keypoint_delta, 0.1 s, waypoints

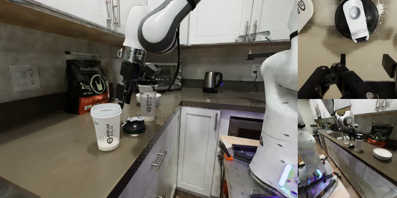R -98 154 559, -22 97 8, -24 3 -97, 64. Camera 261, 0 23 97, 100 0 0

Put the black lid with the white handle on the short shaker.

R518515499488501489498496496
